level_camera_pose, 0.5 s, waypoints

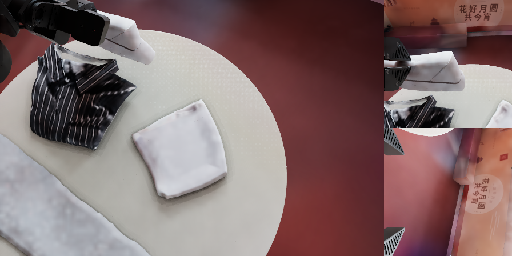R 444 781 138, 6 60 80, 100 1 -8, 108. L -210 672 509, 18 79 58, -35 60 -71, 9. Camera 957, 0 93 37, 100 0 0
R611695285506560580600501492108 L447668377518579558465560429009

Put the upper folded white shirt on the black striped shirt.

L437676377515578560471562427000
